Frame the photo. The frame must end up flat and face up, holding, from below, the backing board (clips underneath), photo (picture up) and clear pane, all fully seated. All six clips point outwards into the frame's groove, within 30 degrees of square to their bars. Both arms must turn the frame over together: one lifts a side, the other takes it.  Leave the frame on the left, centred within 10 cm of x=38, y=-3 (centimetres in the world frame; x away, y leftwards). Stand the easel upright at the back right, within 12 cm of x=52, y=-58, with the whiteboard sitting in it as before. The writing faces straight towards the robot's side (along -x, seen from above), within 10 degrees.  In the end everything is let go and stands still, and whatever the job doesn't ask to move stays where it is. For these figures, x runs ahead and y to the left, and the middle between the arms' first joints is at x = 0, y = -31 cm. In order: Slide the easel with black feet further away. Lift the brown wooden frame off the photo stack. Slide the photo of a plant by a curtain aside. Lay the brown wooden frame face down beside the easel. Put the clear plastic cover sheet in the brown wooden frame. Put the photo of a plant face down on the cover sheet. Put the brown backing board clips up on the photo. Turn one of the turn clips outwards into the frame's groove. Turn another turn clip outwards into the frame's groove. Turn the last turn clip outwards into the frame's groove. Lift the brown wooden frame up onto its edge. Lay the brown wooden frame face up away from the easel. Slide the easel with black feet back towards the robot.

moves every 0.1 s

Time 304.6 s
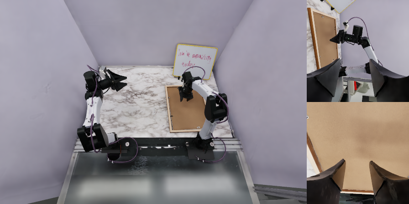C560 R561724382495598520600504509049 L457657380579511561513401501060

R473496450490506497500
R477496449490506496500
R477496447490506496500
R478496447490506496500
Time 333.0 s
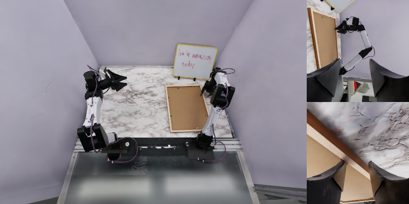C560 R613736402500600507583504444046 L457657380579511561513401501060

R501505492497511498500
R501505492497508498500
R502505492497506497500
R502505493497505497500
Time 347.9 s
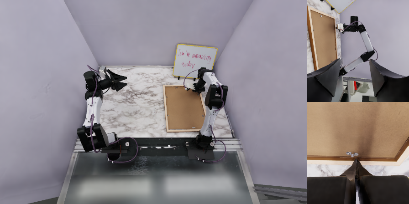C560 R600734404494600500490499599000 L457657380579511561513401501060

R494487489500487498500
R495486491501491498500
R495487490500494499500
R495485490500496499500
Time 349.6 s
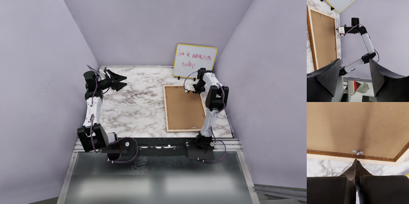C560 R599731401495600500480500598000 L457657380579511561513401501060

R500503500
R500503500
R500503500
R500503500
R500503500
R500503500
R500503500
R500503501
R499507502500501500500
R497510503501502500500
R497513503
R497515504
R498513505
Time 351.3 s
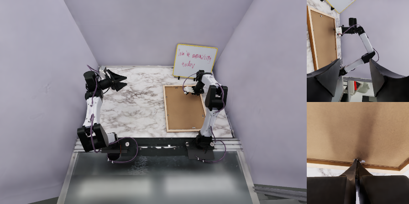C560 R598736400495600498481501598000 L457657380579511561513401501060

R500507503
R500505505
R500504505
R500504505
R500504504
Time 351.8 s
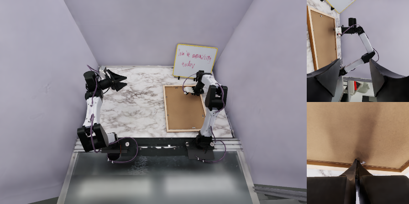C560 R598737400495600498481501598000 L457657380579511561513401501060

R500504504
R500504503
R499503502
R499503502
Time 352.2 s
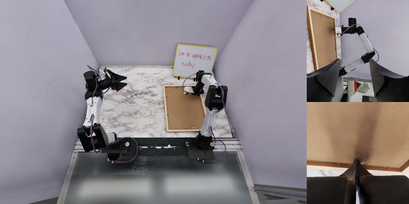C560 R598737400496600498483501599000 L457657380579511561513401501060

R500503502
R500503502
R500503502
R500503502
R500502502
R500502502
R499502502
R499502502
R500502502
R500498501500499501500
R499494499499499501500
R499491503500499501500
R499489506501499500500
R499491508
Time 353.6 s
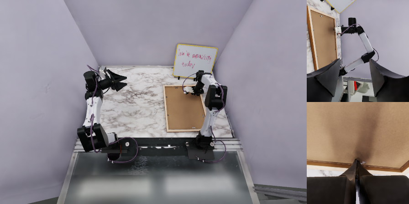C560 R598737400496600498483502599000 L457657380579511561513401501060

R499494509
R499495509
R499498507
R498501506
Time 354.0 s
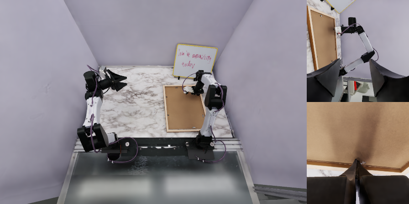C560 R598737400496600497483502598000 L457657380579511561513401501060

R499503505
R499503505
R498503505
R498503505
R499503505
R499502505
R498503505
R498503505
R498503505
R499502505
R498502505
R498503505
R498503505
R499502505
R499503505
R498503505
R498498503501499501500
R498493501
R498490503
R498486505
R498486505
R498487505
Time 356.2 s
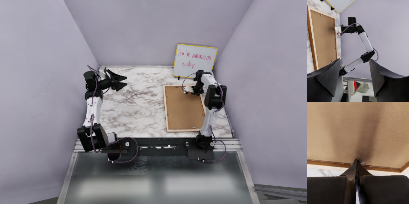C560 R598737401497600496483503598000 L457657380579511561513401501060

R497487504
R497487504
R498487504
R498487504
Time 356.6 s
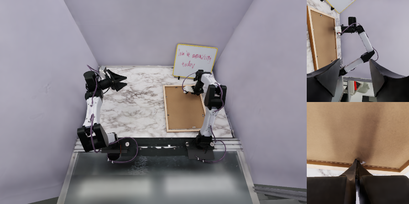C560 R598737401497600497483502598000 L457657380579511561513401501060

R498488504503499501500
R498489502
R498491501
R498492500
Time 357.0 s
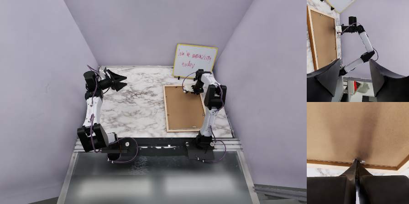C560 R598736402496600498483501598000 L457657380579511561513401501060

R499492500
R500492500
R500493499
R500493499
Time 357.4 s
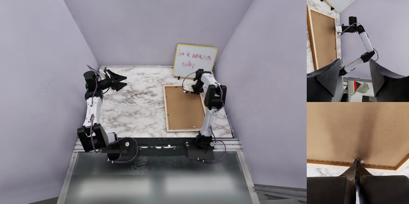C560 R597735402496600499482501598000 L457657380579511561513401501060

R500494499
R501497498
R501500498
R501503497
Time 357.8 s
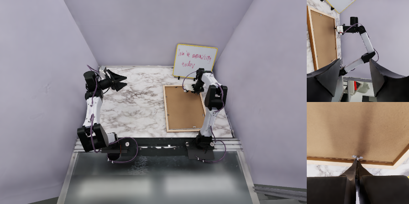C560 R597733403496600501482499598000 L457657380579511561513401501060

R500503497
R501503497
R501503497
R501503498
R501503498
R501503498
R501503499
R501504502
R502506505499499500500
R502506506
R502508507
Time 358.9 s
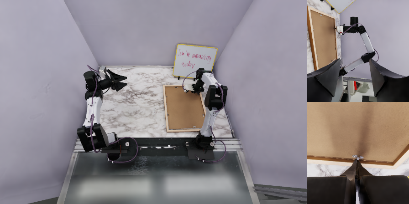C560 R597733403496600500481499598000 L457657380579511561513401501060

R502512506
R502514505
R502516504
R502517503498500500500
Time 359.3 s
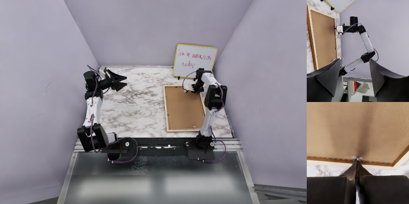C560 R597734403495600500481499598000 L457657380579511561513401501060

R502517503
R501516503
R502515503
R502514503
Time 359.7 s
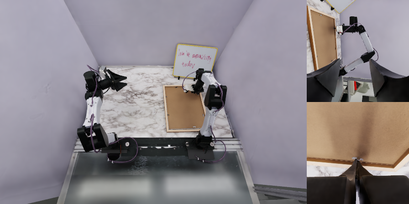C560 R597734403495600499481500598000 L457657380579511561513401501060

R502514504
R502514503
R501512503
R502507502
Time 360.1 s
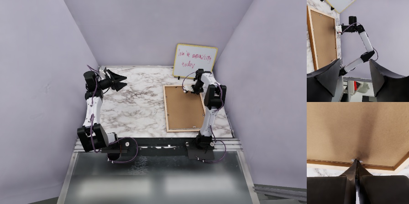C560 R597736403495600499481501598000 L457657380579511561513401501060

R501507501
R501507500
R500507500
R500506500
R500506500
R500506500
R500506500
R500506500
R500506500
R500506500
R501507500499508500500
R501507500499515500500
R502507501499523500500
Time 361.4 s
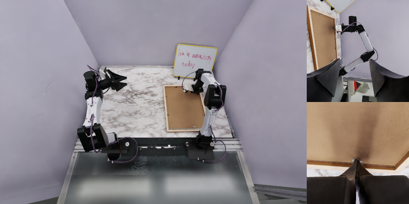C560 R597736403495600499486500599000 L457657380579511561513401501060

R502508500499527501500
R502507500499529501500
R501507500499528501500
R501507499499528501500
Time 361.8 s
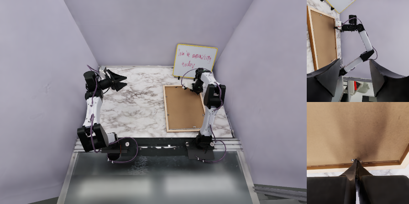C560 R598736404496600500509500600000 L457657380579511561513401501060

R501507499498528501500
R501507499499526501500
R502507500499524502500
R501507499499518502500
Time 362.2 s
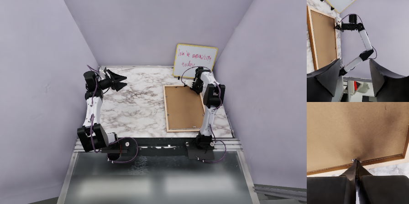C560 R598736405497600501529499596000 L457657380579511561513401501060

R501507499499512502500
R500507498499508502500
R500507498498506502500
R500507498498505502500
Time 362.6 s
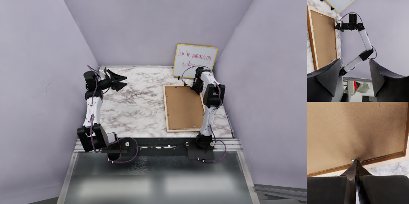C560 R598736405497600502534499594000 L457657380579511561513401501060

R500507498498505502500
R500507498499504502500
R500507498499504502500
R500507498499503502500
R500507498499504502500
R500507498499503502500
R500507498499503502500
R500507498499503502500
R500507498499503502500
R500507498499504502500
R500507497499512502500
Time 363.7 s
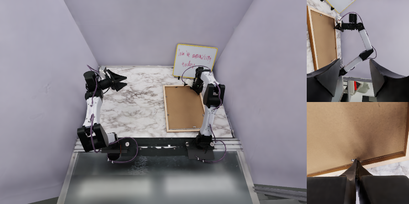C560 R598736405497600502535499594000 L457657380579511561513401501060

R501507497499520503500
R501507497499525503500
R501507497498527503500
R501507497498528503500
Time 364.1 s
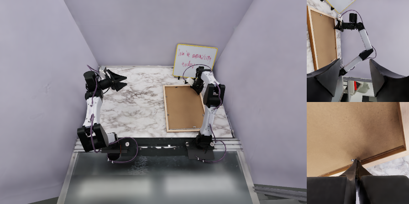C560 R599736405498600503551499586000 L457657380579511561513401501060

R501507497498528503500
R501507496498527503500
R501507496498527502500
R501507496498527502500
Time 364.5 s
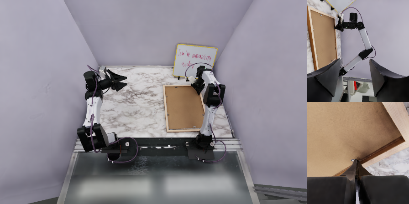C560 R599736406498600504569498572000 L457657380579511561513401501060

R501507496498527502500
R501507495498527503500
R501507495498527503500
R502507495498526503500
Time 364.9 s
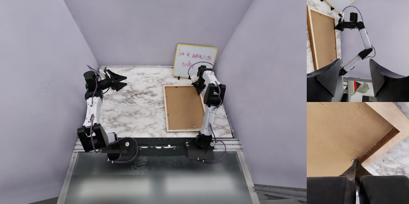C560 R600736406499600506583498556000 L457657380579511561513401501060

R502507495497524502500
R501507495497518502500
R500507495497512502500
R500507495497508502500
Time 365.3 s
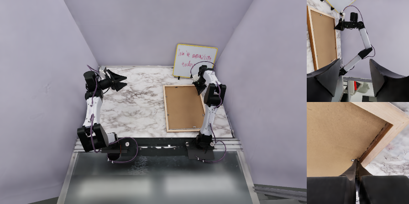C560 R601736406499600506589499545000 L457657380579511561513401501060

R500507495497506502500
R500507495497506502500
R499507495497505501500
R500507495497505501500
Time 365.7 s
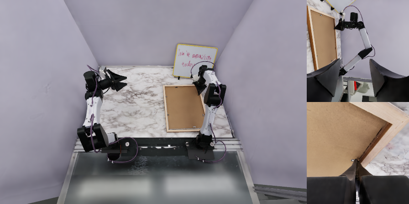C560 R601736406499600506590499544000 L457657380579511561513401501060

R499507495497504501500
R499507495497504501500
R499507495497504502500
R500507495497504501500
R499507495497504501500
R499507495497504501500
R499507495497504501500
R500507495497504501500
R499502492496504502500
R498496490495504502500
R498489490495503502500
R498481491496501502500
